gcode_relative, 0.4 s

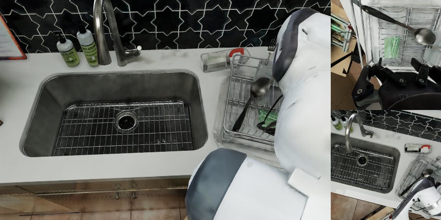R 575 97 430, 0 -1 -100, 89 46 -1, 88. Camera 2 143 993, 40 36 -84, 67 -75 0

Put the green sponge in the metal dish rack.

G91 G1 X-0.3 Y0.0 Z0.1
